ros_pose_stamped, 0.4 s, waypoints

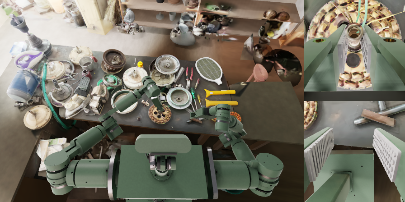R 363 -228 192, 27 15 -95, -4 -98 -17, 48. L 474 -19 96, -2 -26 -96, -98 -16 6, 15. Camera -94 17 1238, 48 3 -88, 1 -100 -2
right_pose: {position: {x: 0.3629, y: -0.2278, z: 0.1922}, orientation: {x: -0.987, y: 0.033, z: -0.134, w: 0.082}}
right_gripper: {position: 0.0482}
left_pose: {position: {x: 0.4743, y: -0.0188, z: 0.0956}, orientation: {x: 0.759, y: -0.638, z: 0.078, w: 0.107}}
left_gripper: {position: 0.0145}

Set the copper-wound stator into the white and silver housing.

right_pose: {position: {x: 0.3629, y: -0.2277, z: 0.1923}, orientation: {x: -0.987, y: 0.033, z: -0.134, w: 0.082}}
right_gripper: {position: 0.0494}
left_pose: {position: {x: 0.4900, y: 0.0268, z: 0.1682}, orientation: {x: 0.790, y: -0.579, z: 0.156, w: 0.126}}
left_gripper: {position: 0.0000}
